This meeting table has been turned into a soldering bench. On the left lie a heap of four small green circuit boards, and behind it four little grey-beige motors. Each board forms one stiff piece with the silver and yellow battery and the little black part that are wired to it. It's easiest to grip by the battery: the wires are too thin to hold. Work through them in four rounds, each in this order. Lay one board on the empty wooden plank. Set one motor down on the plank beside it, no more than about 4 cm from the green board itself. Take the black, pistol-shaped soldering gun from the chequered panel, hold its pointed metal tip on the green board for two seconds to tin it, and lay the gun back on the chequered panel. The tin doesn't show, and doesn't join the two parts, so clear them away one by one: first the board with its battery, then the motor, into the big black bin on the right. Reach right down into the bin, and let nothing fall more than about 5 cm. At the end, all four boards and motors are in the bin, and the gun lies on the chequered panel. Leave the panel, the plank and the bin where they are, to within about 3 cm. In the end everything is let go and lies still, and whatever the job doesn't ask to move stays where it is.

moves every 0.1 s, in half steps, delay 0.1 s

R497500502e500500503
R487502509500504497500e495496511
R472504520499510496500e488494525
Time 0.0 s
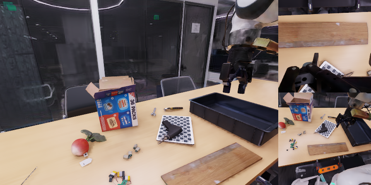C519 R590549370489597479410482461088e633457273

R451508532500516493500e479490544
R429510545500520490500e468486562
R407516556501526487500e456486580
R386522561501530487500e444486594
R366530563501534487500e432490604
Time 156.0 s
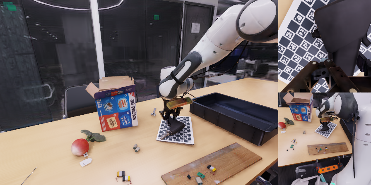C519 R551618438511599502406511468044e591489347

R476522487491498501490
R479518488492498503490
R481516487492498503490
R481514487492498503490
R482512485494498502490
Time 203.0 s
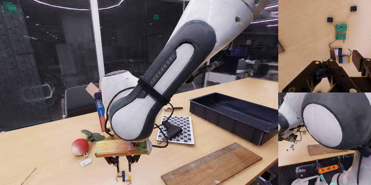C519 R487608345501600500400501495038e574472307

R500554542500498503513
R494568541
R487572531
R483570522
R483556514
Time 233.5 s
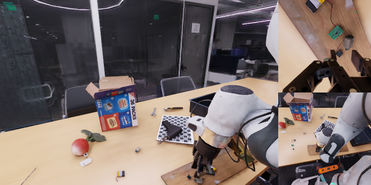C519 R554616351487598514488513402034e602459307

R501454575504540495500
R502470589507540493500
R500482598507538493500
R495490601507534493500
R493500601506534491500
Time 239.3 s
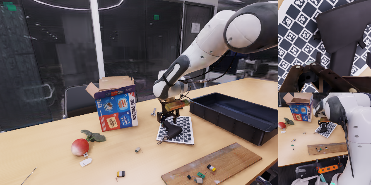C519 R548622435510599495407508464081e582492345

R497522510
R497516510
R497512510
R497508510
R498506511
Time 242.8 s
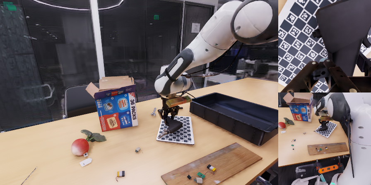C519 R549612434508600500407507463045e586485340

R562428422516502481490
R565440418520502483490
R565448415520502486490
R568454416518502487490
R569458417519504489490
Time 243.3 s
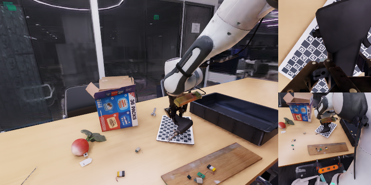C519 R559604420517598508409519463045e591471327

R567460421519504489490
R565460422520504491490
R562460425520502491490
R559460427521502492490
R541464451518502495490
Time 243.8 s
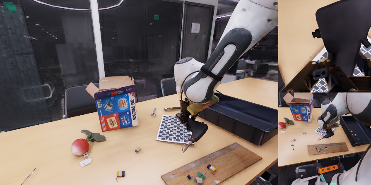C519 R571601404525595518411529465045e599462316

R537464459517504496490
R533464470515504497490
R533466477517504496490
R527468486515502497490
R524468493513504498490
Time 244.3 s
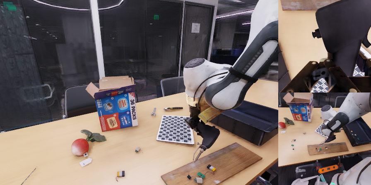C519 R576600395527594523412534466045e606458309

R520468498513504498490
R518468505512504496490
R517468507512504496490
R517468510512504496490
R518468512512504496490
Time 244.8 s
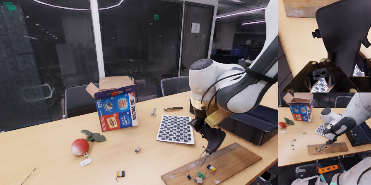C519 R579599389528593526413535467045e611457306

R520468511511504495490
R517470517509504496490
R515470521509504496490
R514470527509506496490
R514470530509506496490
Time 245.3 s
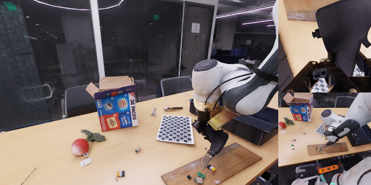C519 R580599387527592527413536467045e613456304

R512470531509506496490
R512470531508504494490
R508472529507504495490
R502478523505502497490
R497488517
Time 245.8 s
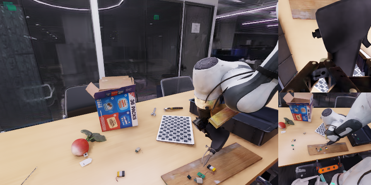C519 R582596389529591529413538469045e615456303

R497498510
R500504503
R500506500
R500506500
R500506500
R500506500
R500506500
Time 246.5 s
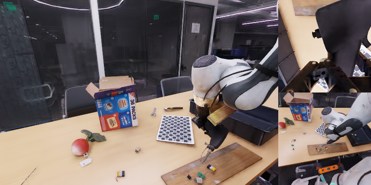C519 R582595390530591530413539470045e615456303

R498504501
hold
R497500502
hold
hold
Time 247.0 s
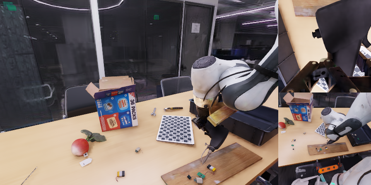C519 R582595391530591530413539470045e614456304

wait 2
R497520500
R498536501
R497548502
R500544503
R501540504
R502534506
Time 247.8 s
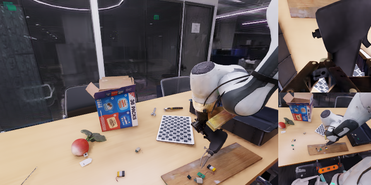C519 R581600390530591529413539470045e610457306

R503528508
R503526508
R503522508
R503520505
R503522505
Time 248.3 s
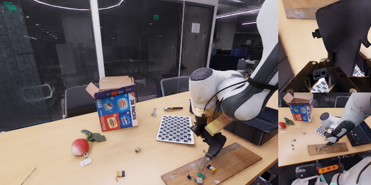C519 R581605390531590530413539470045e606458310

R503518505
R503514505
R503508505
R503504505
R505502504
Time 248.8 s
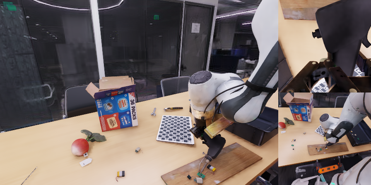C519 R581607391531590530413540470045e604459311

R504502502
R506502501
R504502499
R503502498
R502502496
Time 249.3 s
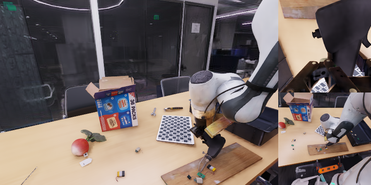C519 R581607391530591530413539470045e604459312

R499502496
R499500496
R499500496
R499500496
R499500496
R499502496
R499502496
R499504496
R499504496
R500504497
R500504497
R500504497
R500504497
R500504497
R500504497
R500504497
R500504497
R500504497
R500504497
R500504497
R500504497
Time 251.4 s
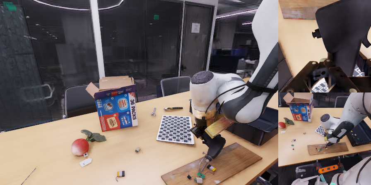C519 R581608391530591530413538470045e604460312

hold
R501500504
R500496507
R500494510
R500494510
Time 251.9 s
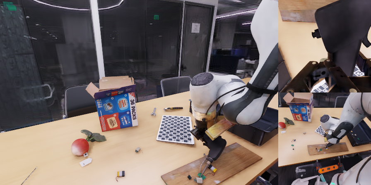C519 R581609390530591529413539470045e603460312

R500494510
R499494508
R499494508
R499496508
R499496506
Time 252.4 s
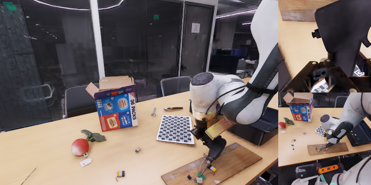C519 R581609390530591529413538470045e603460312

hold
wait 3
R500472500
R498444501
R486434522495500503490
R473430538487502506490
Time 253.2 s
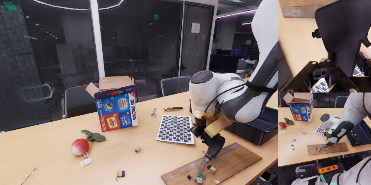C519 R581605393529591530412538470045e604459312

R460450555484502509490
R454472567483500507490
R452496571483500504490
R450516575483500504490
R445530578484500502490
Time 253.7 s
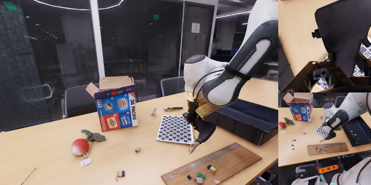C519 R574597404522594524410529469045e604460312

R444536581484500502490
R442538580482500503490
R439538580481500504490
R436540579480500507490
R435540578480500507490
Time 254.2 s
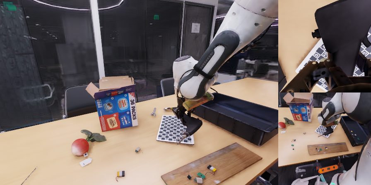C519 R565601418519597517408523468045e594467323

R431546573477500509490
R427550571475500510490
R427560563474500511490
R429566555476500512490
R443560537480500509490
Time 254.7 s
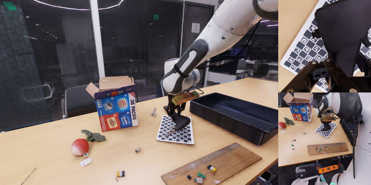C519 R555607432513599508407515466045e588478335

R455564522485500506490
R464562508488500504490
R467560499490500502490
R471554494491500504490
R473542492491500504490
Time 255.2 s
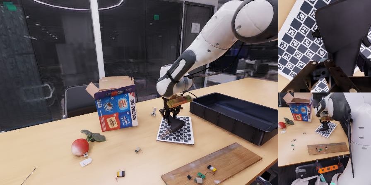C519 R551617438512599503407512466045e585488343

R477536492491500504490
R479532491492500506490
R482532488492500506490
R482534485493500505490
R482536485493500505490
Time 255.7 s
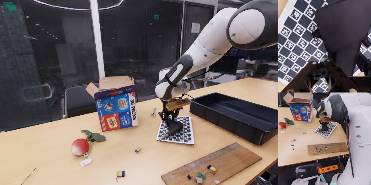C519 R550620439512599502407512466045e584491345

R481534487493500505490
R480528489495500506490
R479522491495500506490
R479518491495500506490
R480516489495500506490
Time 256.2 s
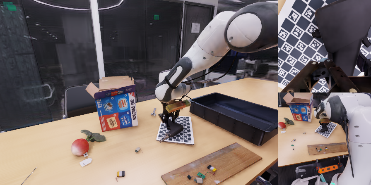C519 R550623438512599502407512466045e583492346

R480516489495500506490
R486514490
R491510494
R496506498
hold
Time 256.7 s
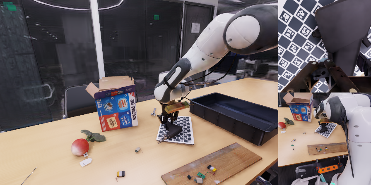C519 R548625437510600499407509465045e583493347

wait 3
R500498497
R502498496
R502498496
R502498496
R502498496
R502498496
R502498496500500500526
R502498496500500500526
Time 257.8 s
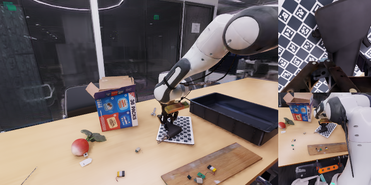C519 R548625437509600500407509465045e583494347

R502496496500500500526
R502496496500500500521
R499472496499500498512
R497448492
R502432474500510500500
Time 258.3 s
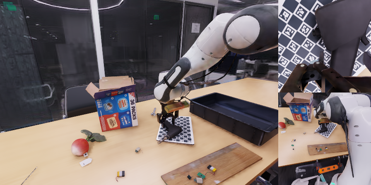C519 R547622438509600499406508466071e584492346

R506426459502520499500
R515438431502534499500
R523452408502544499500
R532468392502548499500
R537478389503548500500
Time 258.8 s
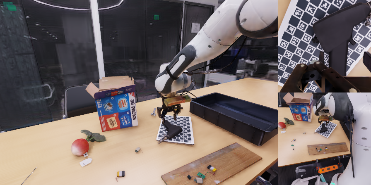C519 R548612431508600498403508479071e586484340

R538484390506544501500
R539488392507542503500
R537490393507542503500
R537490393508542504500
R536490394508544504500
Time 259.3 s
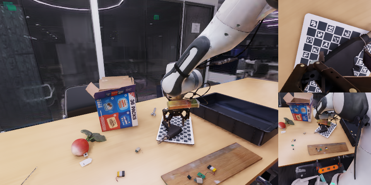C519 R553610412508600496400508504071e590473329

R535490397508544504500
R535490397508546504500
R534488398508548504500
R534488398508548504500
R532488399508548504500
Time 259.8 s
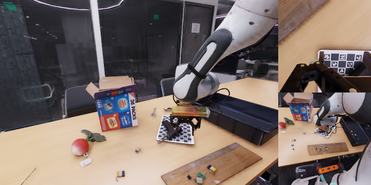C519 R559610394506600495405507529071e595465319

R533486401511546505500
R533486404511546505500
R533486404511546505500
R533484404509546506500
R523486432508534504500
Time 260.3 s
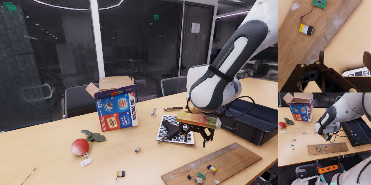C519 R564609376504600496416506554071e603459310

R519484440508530504500
R515486448508530504500
R513488452508528504500
R508488463509522506500
R507488468507520507500
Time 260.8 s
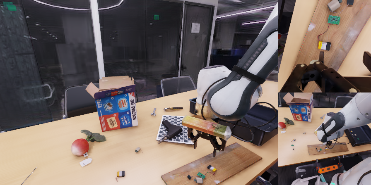C519 R569609364503600497427505568071e611456304

R503488473506518505500
R501490477506516505500
R499490481508514504500
R498490484508514504500
R498492484508512504500
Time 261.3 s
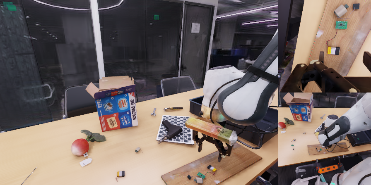C519 R570608358502600497433504574071e615455300

R500492486506512505500
R499492488506512505500
R498490497505510504500
R497490502507506503500
R495490506507504503500
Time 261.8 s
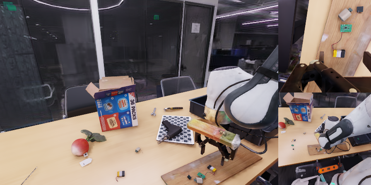C519 R571608355501600497437503577071e617455298

R497492507507504503500
R497492507505504504500
R497494507505504504500
R498496504
hold
